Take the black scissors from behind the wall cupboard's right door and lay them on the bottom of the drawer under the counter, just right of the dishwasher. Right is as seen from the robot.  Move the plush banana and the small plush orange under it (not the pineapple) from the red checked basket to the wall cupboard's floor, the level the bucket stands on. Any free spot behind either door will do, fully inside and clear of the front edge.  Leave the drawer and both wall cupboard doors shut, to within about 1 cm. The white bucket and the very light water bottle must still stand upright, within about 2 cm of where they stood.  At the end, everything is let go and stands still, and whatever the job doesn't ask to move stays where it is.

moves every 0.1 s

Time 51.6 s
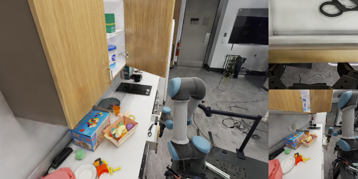C530 R562762489490600503523500597085

R481501505501500506500
R481500505501500505500
R481501504501500505500
R481500504501500505500
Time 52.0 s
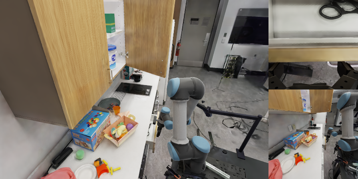C530 R556762490484599504524500597085

R484500504501499505500
R484500504501500505500
R483501504501500506500
R481501505502500507500
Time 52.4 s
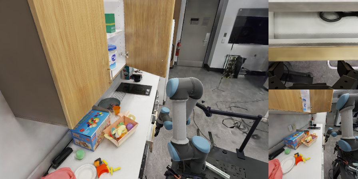C530 R551762491479598505524500597085

R481501505502499507500
R481500504502500507500
R481500504501500507500
R485500503501500506500
